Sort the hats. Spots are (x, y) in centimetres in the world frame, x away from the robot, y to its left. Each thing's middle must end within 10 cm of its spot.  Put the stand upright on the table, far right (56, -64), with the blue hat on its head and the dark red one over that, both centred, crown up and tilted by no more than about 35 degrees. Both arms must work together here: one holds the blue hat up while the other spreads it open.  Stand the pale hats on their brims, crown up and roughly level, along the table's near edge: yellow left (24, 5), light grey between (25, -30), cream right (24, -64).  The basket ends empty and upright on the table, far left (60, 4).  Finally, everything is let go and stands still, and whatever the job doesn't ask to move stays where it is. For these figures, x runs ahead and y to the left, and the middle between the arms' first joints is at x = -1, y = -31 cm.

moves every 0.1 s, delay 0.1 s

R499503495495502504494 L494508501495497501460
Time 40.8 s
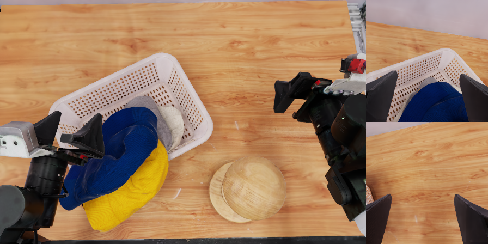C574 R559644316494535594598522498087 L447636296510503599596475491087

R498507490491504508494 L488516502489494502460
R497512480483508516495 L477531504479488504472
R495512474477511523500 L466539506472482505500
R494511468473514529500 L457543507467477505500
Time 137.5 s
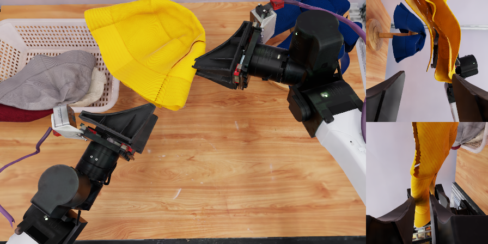C574 R505622316409520536520598496020 L484633295544504590503400503065

R503512502496499501490
R504513502496499501490
R503512502496499500490
R502508501
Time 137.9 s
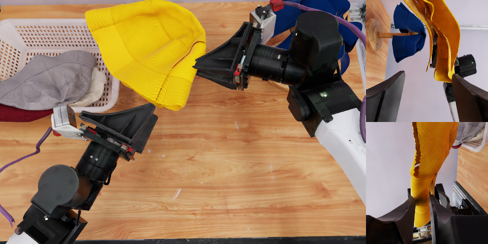C574 R505623317409520535519598494020 L484633295544504590503400503065

R500502500
R500499498
R500498498
R500498499
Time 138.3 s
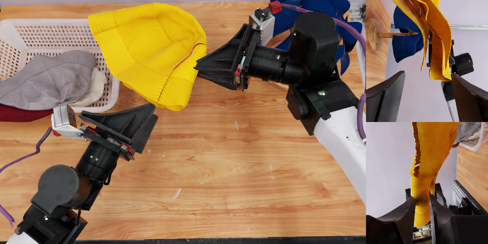C574 R506625317408520534519598492020 L484633295544504590503400503065

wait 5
L500509501
L499518502500499501500
L501520509
L502521513
R500498500 L502515518
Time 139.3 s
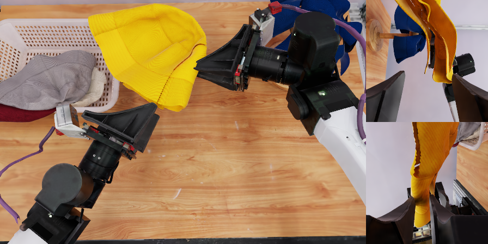C574 R506625317408521534519598491020 L485636297544504590503400503065

R500498500 L502508519
R500497499 L501505525
R498497497 L500506530
R496496495501498501490 L499510533
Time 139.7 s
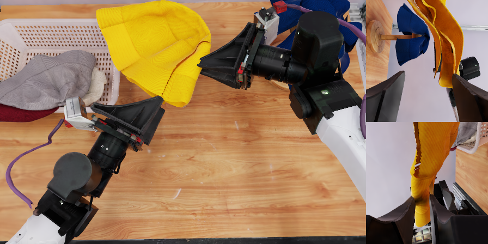C574 R508626319410522538519598490020 L487638302545504589503400503065

R494496492501496502490 L498514534
R492495490501495502490 L498525532
R492495488501493502490 L499535529
R491495486501492502490 L503546522
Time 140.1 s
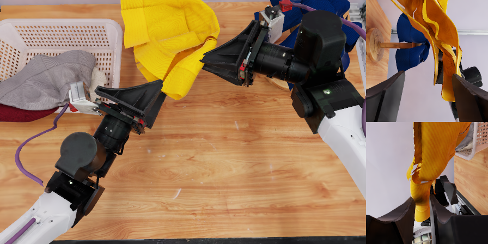C574 R509626321412522542520598490019 L487641311543502590502400502065

R490495485501492502490 L509551515
R495497493501497501490 L514540507
R503498502 L518529501504501498500
R505499506501504500490 L524523496505500498500
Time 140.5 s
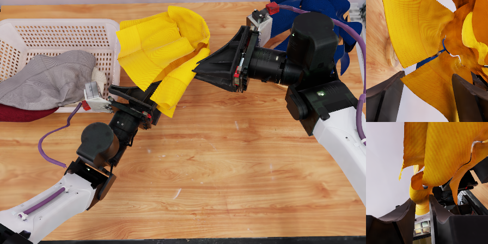C574 R505625316407520532518598492018 L489659317543509590505400508065

R506499506501504500490 L526521495505500498500
R505499506501503500490 L524516497504498498500
R504500505501503500490 L523510501505497498500
R503500504 L518503503505496498500
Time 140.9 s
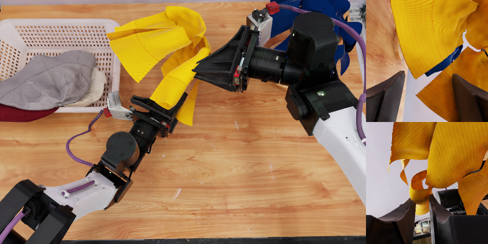C574 R505625316407520532518598492018 L499670314546509589506400507065

R502501503 L514501503504497498500
R502501502 L506499503503497498500
R501502501 L500498504503497499500
R500502501 L498497504502497499500
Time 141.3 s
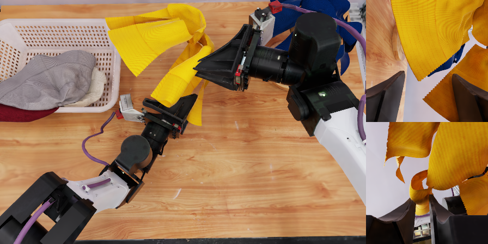C574 R506625317408519534518598493018 L504671314545506589504400505065

L498498503
L499498502
L499498502
L499499501
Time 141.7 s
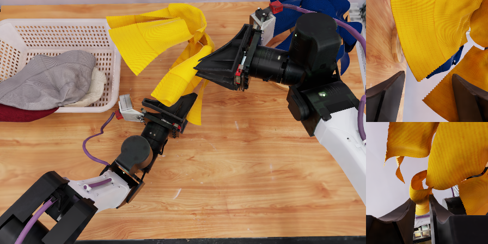C574 R506625317408519535518598492018 L504671315543505590504400504065

L500499501
hold
hold
hold
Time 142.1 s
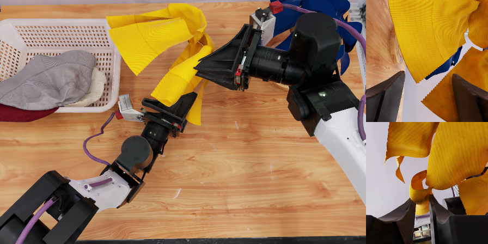C574 R506625317408519535518598492018 L504670315543504590503400503065

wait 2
L493499490500501501474
L487496481500501501474
L475492465500500501482
L466485452
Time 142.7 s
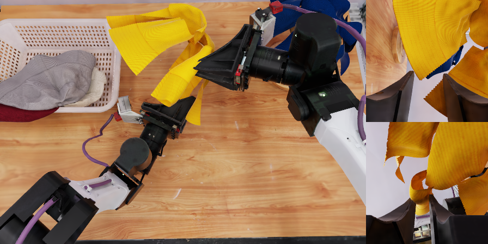C574 R506625317408520535518598492018 L502672313543506590505400505040

L457469449503500502500
L450462453505499504500
L440458466506496514500
L433464476504495524500
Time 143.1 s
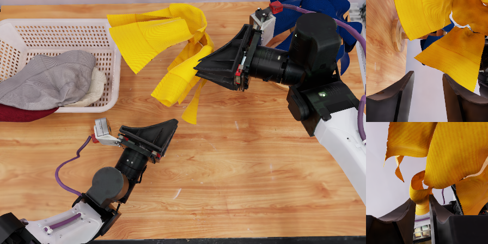C574 R506625317408520535518598492018 L491662297543504590506400501040

L426473487501493534500
L425489488496493540500
R497503494505498496490 L430505488491494545500
R493505487511496493490 L434509489488495547500
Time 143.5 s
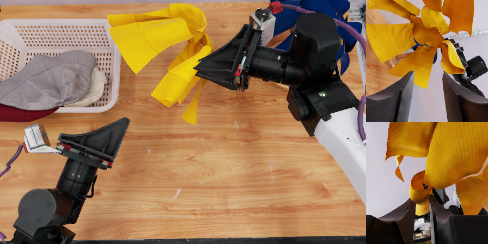C574 R506625317408520535518598492018 L467638293531496595525404488040

R487510475521493486490 L433511493486499550500
R481513463530490481490 L432511495486502551500
R475514452538487476490 L435515503485507552500
R474514449543486474490 L443521507484513552500
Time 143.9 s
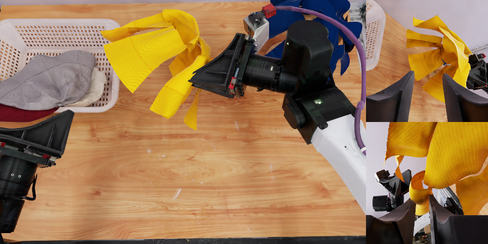C574 R502628310408523533528595511018 L442626293517509598564423496040

R476518451545486472490 L450525513482518552500
R478522455545487471490 L452523515483520551500
R480526457545488470490 L452515514486521550500
R482527459546488469490 L450509513488520550500
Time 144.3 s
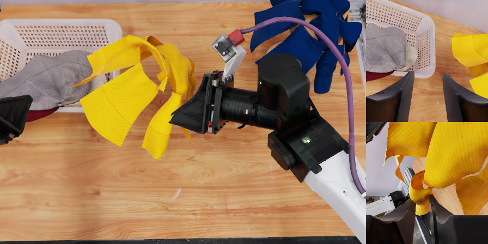C574 R493630292409530529541573554018 L421627302513533594593462500040

R479529460545489470490 L449503512490519549500
R475528462544489472490 L447503513490518548500
R462533466536490477490 L449506511489516544500
R451537470529492482490 L450507509489513541500
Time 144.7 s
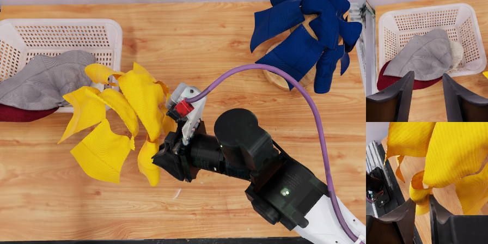C574 R483638274412539528542534584018 L405624310509545589599508486040

R440539477519494488490 L457507505490510535500
R431544483513496493490 L462506503492508530500
R427543485508497497490 L470505499493506523500
R423532485507497501490 L475504498494504517500
